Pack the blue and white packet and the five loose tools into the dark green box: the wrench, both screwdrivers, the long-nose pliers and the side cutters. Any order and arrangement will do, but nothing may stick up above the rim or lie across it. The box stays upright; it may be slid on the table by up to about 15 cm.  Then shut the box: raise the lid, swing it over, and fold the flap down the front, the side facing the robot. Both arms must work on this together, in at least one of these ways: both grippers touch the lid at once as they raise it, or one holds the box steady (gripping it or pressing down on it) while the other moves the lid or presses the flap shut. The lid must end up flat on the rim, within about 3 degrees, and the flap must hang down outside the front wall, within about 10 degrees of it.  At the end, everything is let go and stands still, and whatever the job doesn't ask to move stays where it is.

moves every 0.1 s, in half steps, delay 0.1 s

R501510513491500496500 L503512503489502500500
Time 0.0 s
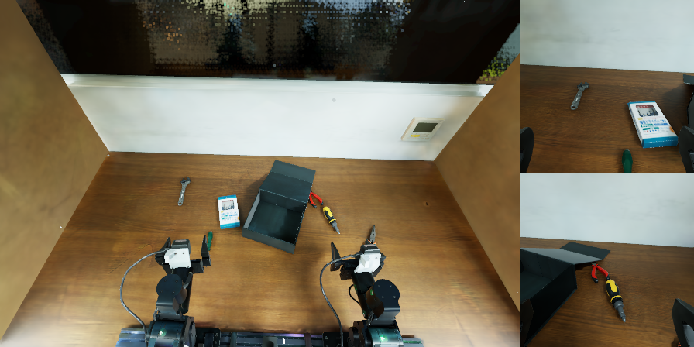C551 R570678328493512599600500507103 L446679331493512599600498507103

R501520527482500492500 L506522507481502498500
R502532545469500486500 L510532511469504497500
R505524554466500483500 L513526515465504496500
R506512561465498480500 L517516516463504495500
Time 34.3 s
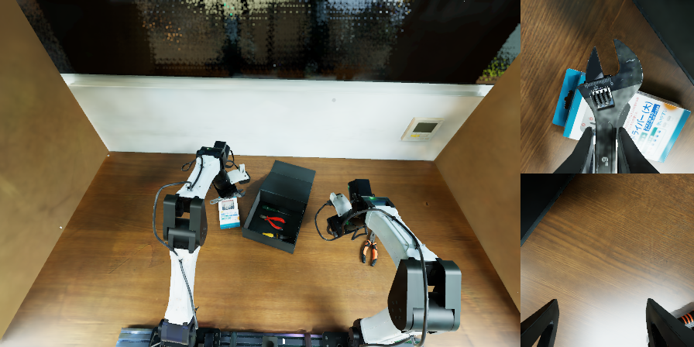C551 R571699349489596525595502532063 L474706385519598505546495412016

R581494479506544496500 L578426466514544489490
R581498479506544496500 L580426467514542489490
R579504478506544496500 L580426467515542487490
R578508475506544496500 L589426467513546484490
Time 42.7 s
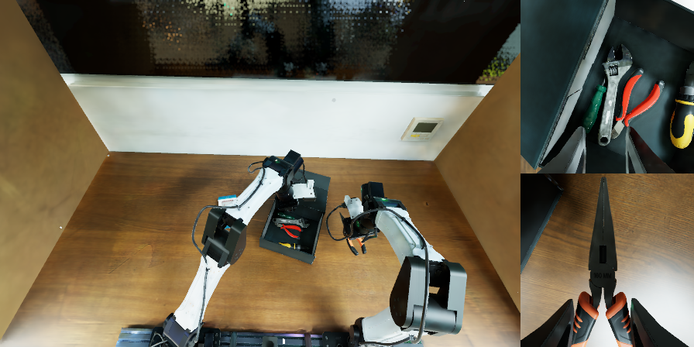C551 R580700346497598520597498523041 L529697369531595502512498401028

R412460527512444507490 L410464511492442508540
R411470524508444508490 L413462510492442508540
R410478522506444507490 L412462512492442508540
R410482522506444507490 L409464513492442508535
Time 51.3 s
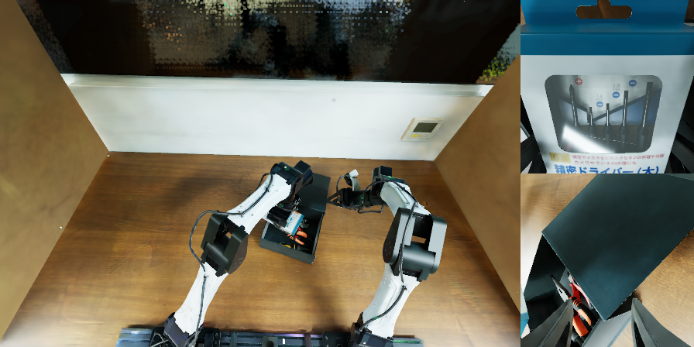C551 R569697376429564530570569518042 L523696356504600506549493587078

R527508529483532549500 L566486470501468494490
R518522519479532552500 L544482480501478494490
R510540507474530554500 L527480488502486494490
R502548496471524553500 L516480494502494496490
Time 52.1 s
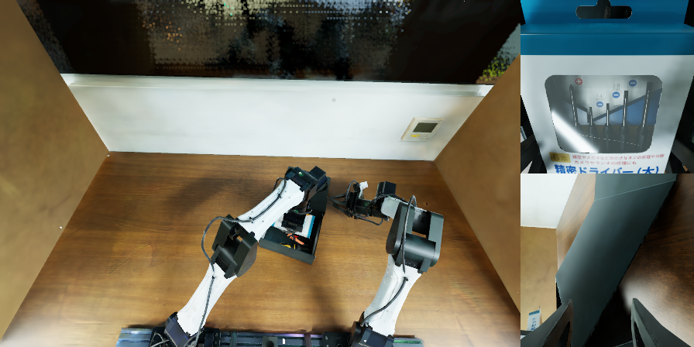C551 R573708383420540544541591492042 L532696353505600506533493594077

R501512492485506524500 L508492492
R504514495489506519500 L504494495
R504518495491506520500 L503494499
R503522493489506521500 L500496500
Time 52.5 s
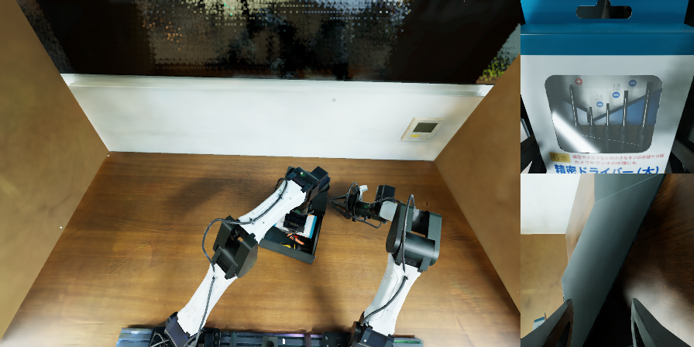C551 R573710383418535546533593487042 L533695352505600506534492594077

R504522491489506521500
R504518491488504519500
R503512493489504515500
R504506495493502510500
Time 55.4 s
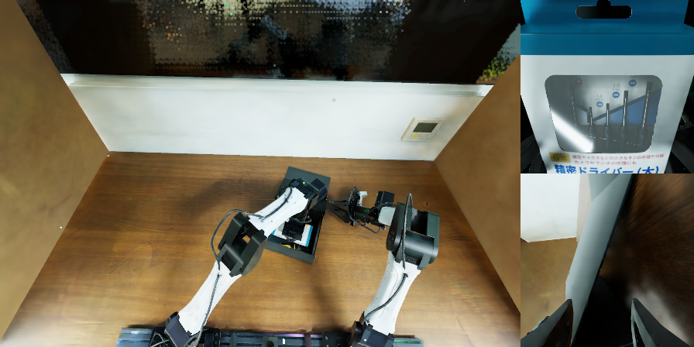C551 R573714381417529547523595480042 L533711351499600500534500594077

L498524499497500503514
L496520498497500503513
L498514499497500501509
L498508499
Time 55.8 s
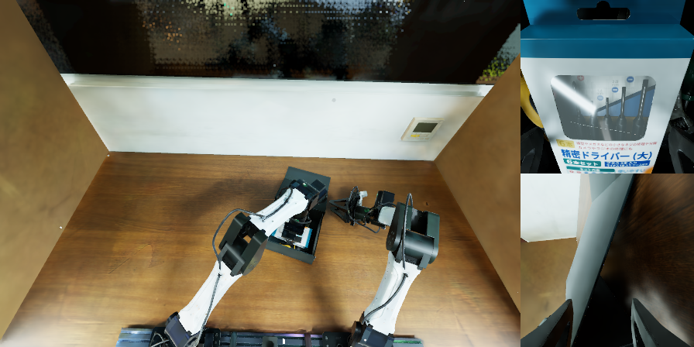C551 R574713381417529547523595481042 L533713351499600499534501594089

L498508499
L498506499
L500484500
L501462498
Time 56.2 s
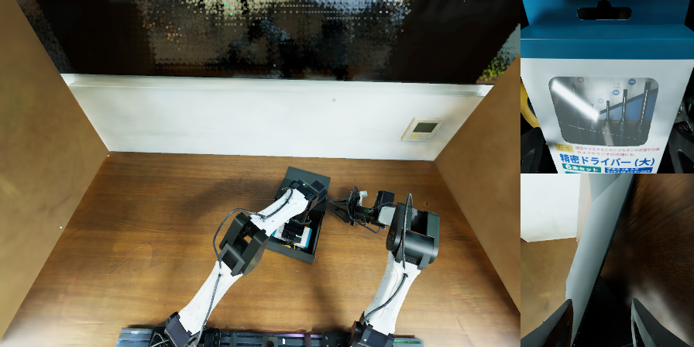C551 R574713381417529547523595481042 L533714351498600499534502594089

L506432502507500494500
L509408508515500487500
L508400508516500483500
L488396493515500485500
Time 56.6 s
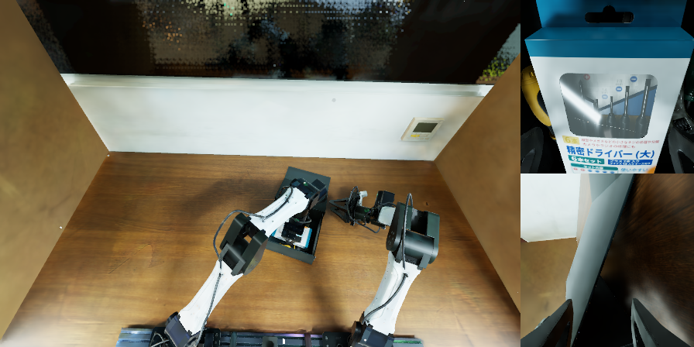C551 R574713381417529547523595481042 L532712351498600498534502594089

L468398473512500488500
L451422457507500494500
L447442451503500497500
L444458449500500500500
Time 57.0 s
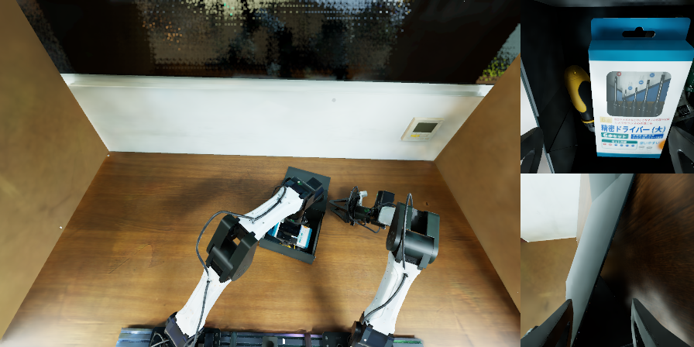C551 R574713381417529547523595481042 L526703345499600499534501594089

L446464453500500500500
L464462471
L481476489507500494500
L491490500508500492500
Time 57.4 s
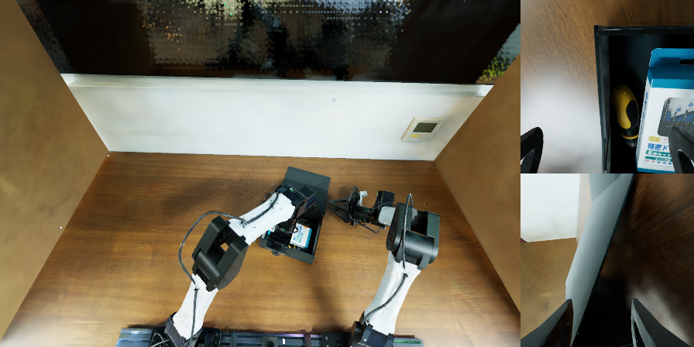C551 R574713381417529547523595481042 L519703337495600495534506594089

L492498499507500494500
L491494500507500494500
L494486504507500494460
L497480507508500492460
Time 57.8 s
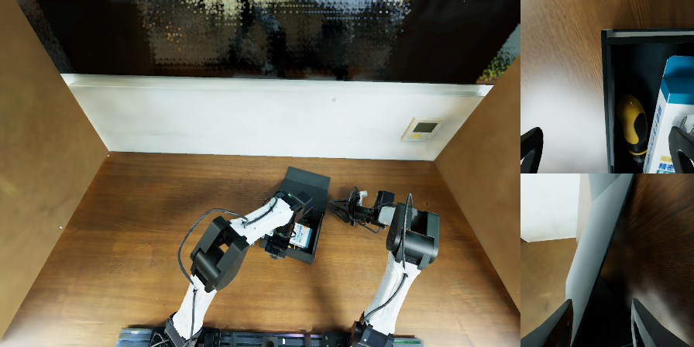C551 R574713381417529547523595481042 L517709336495600495534507594079

L499478508508500492460
L499480508508500492478
L499482508508500492490
L499482508508500492500
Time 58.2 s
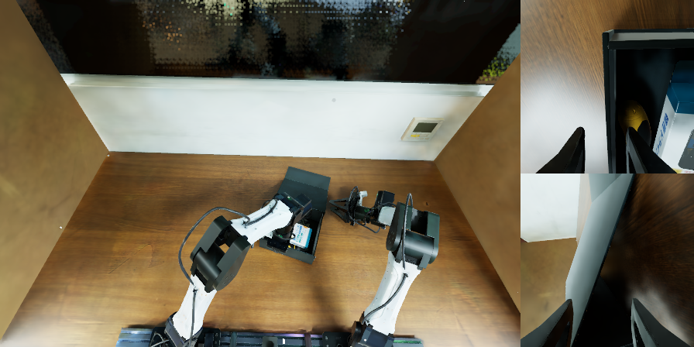C551 R574713381417529547523595481042 L517711335495600495534506594029

L499476508507500494500
L498470510507500494500
L500468511507500494500
L500468511507500494500
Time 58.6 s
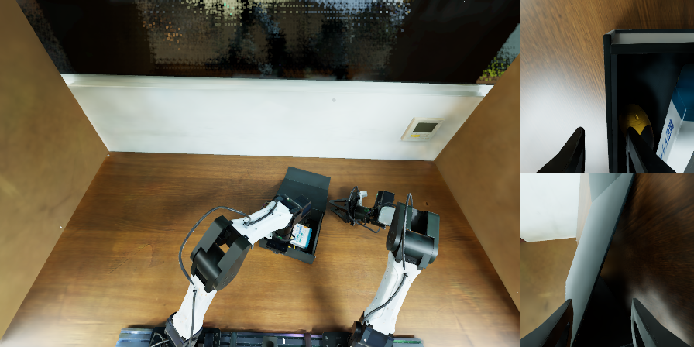C551 R574713381417529547523595481042 L517713335495600495534506594029

L500468511507500494500
L500468511507500494500
L500468511507500494500
L502472510507500494500
L502484505
L502494501
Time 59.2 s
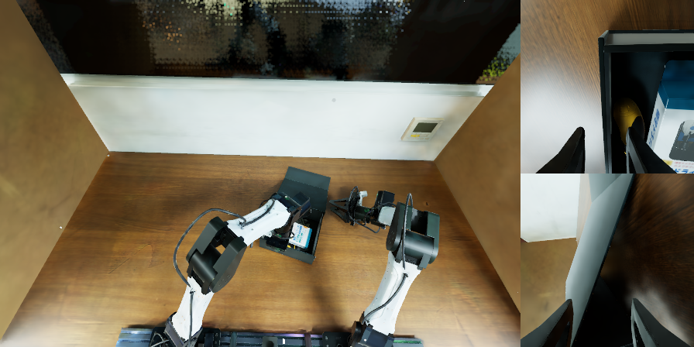C551 R574713381417529547523595481042 L517709336498600498534502594029

hold
hold
R486500511 L502500501500500500471
R472500520 L502500501500500500471
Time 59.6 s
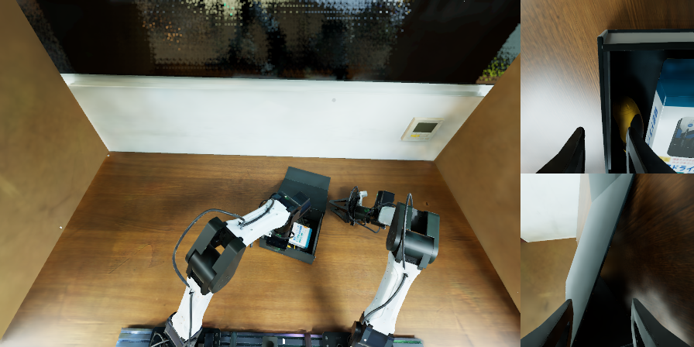C551 R574713382417529547523595481042 L517709336498600498534502594019

R450502530 L502500501500500500492
R427508532492500503500
R438506527499496497500
R462504523506494492500
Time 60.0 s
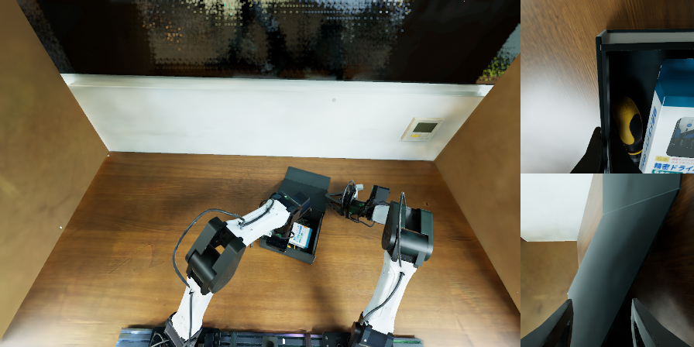C551 R569711388418528549526596489042 L517709336498600499534502594004

R486488527524490484500
R498472534537488479500
R500456535547486477500
R499446532552484477500
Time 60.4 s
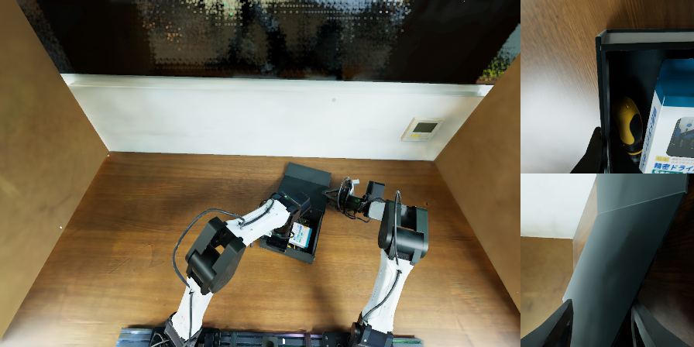C551 R567710393418529549532595498042 L517709337498600499533502594004

R499436523554484482500
R497424516557484485500
R491410505558484488500
R487394499559484489500
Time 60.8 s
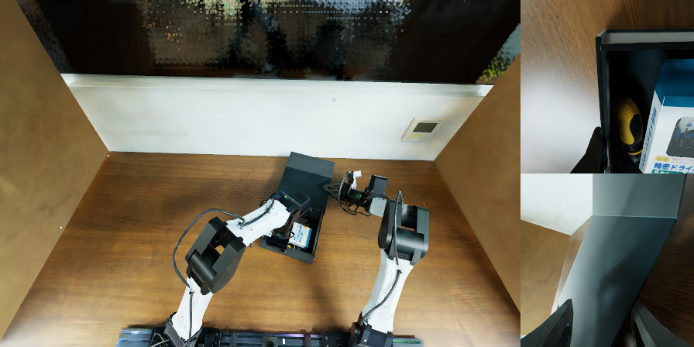C551 R568704397418525551541589522042 L517709337499600499533502594004

R485384485556484487500
R480380470553484484500
R477386457553486479500
R474396449552486477500
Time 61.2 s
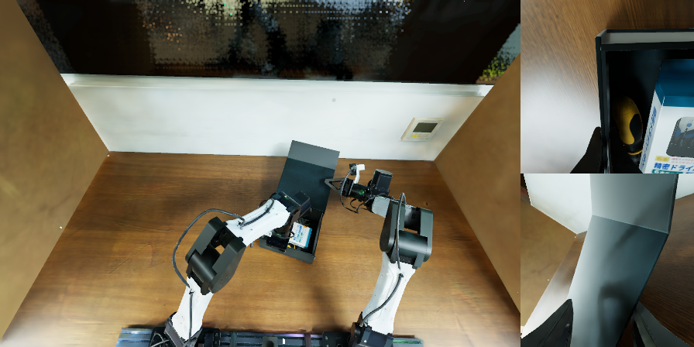C551 R568692397416519552545577545042 L517709337499600499533502594004

R473410442552486475500 L502500501500502500525
R470418439552486475500 L501500503500500500525
R469430436553486473500 L498484499500500500516
R468436434553486473500 L492474492
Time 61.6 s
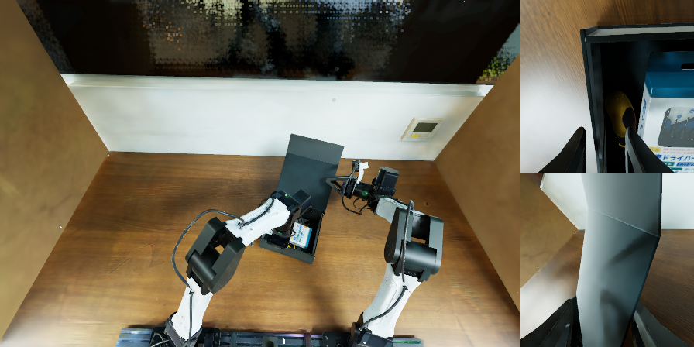C551 R565681390416517552551558563042 L518707338500600500535500594028

R467446431553486473500 L493448491501500503500
R467452431553486473500 L496426489508504501500
R467460431554486471500 L493442482522512501500
R467466431554486471500 L491462470535522500500
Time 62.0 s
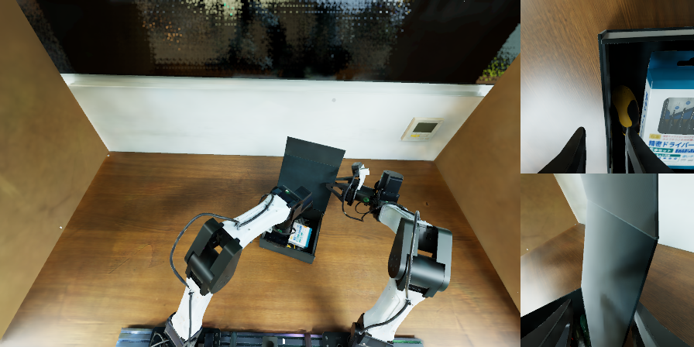C551 R563675381416516553555535576042 L517701336498600500536501593028

R465470426554486471500 L482486457540526504500
R464476423554486471500 L471506452540526509500
R464482421554488471500 L465512456541526511500
R463488420551488472500 L462512457543524512500
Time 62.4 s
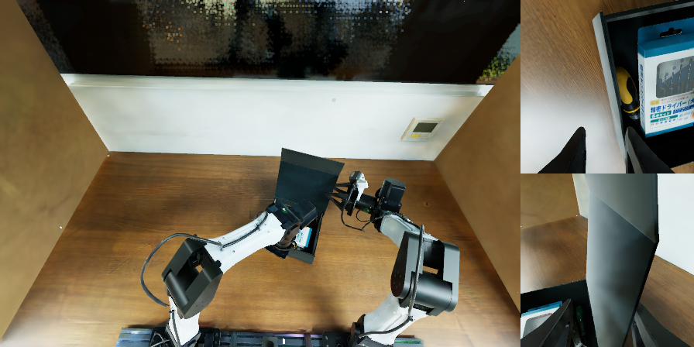C551 R560673372417516553554507584042 L519697330504598521549480585028

R462498418548488475500 L462512457544524508472
R460504417546488474500 L462514457545522507472
R460516417543488475500 L459516458547520507492
R460522417543488475500 L459518458547518507500
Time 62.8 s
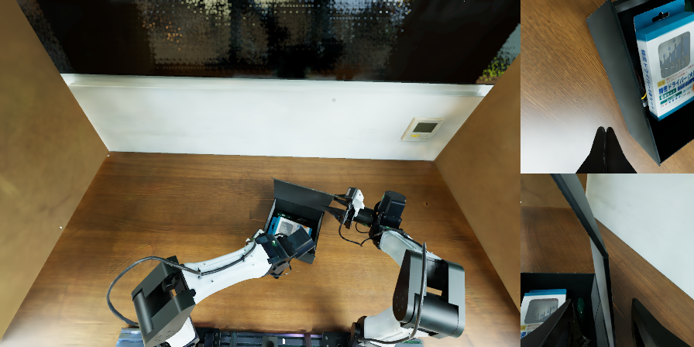C551 R556674360416515553550481585042 L517698323512590542561460569000

R463530420541490476500 L457520457548516506500
R464534423540490478500 L457520459549514502500
R466542428541490476500 L456518466545510502500
R469550432541492476500 L457516473540506504500
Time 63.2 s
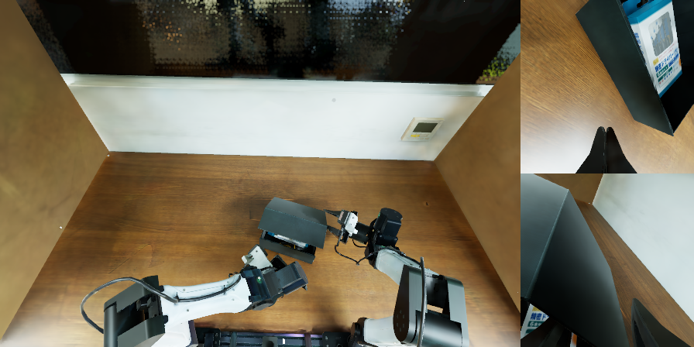C551 R551680348416514552543459580042 L516700314523577560566443548000

R472550440542492475500 L462514488526500505500
R475550448539492476500 L468510499517496507500
R483550453540490474500 L472508505510494507500
R490556454535490474500 L478510501507496505500
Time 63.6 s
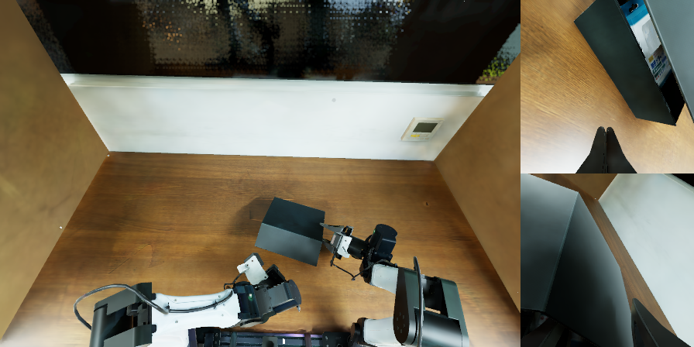C551 R548687340416513552534437570042 L513700312525569568567437539000

R508538456524490480500 L478512499505496504500
R520518459516492487500 L478512499505498504500
R526494465519492491500 L485510500
R522474479528490490500 L491504500
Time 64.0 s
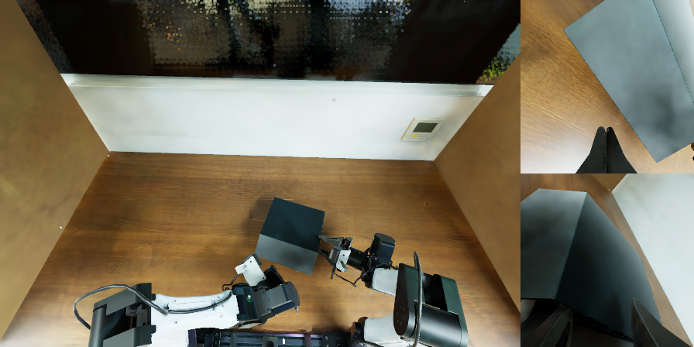C551 R551696334416520551527435570042 L511701312523568569568438539000

R512470488530490491500 L496502500
R510470491529490493500
R509476489522494499500
R511478490522496499500
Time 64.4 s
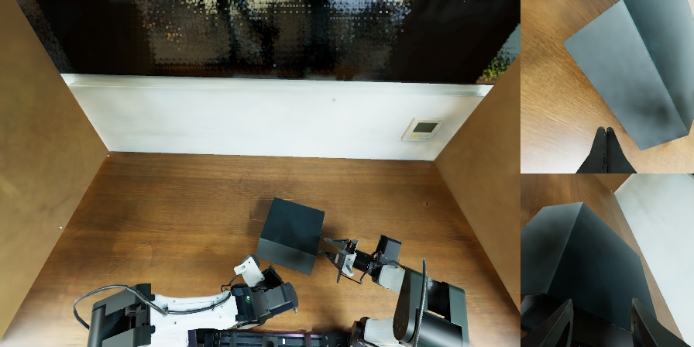C551 R554695332416519550524430568042 L510701312523568570568438538000

R511480490517496501500
R509482489514496502500
R509482493517496501500
R505486493514496502500
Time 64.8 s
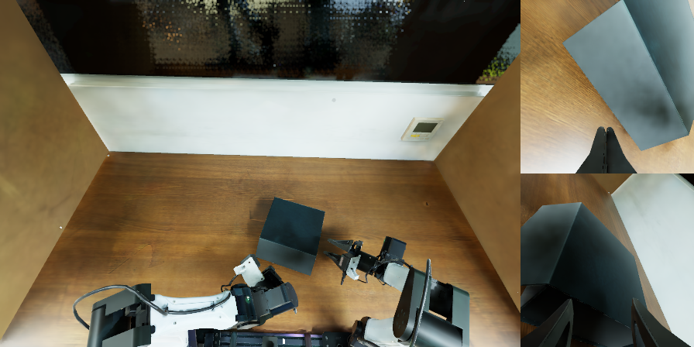C551 R556694331416517551524428565042 L510701312523568570568438538000

R500488496513496501500
R497488497510498502500
R497490497505498504500
R496492494
